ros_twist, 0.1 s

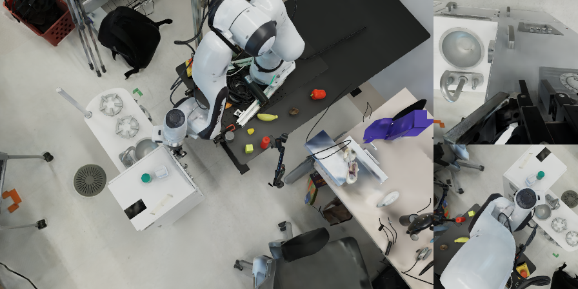R 561 116 640, 19 4 -98, -19 98 0, 20. Camera 535 456 2027, -11 -18 -98, -85 53 -1

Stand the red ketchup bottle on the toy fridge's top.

twist: {linear: {x: -0.237, y: 0.054, z: 0.071}, angular: {x: 0.10, y: 0.30, z: 0.78}}
gripper: {position: 0.058}
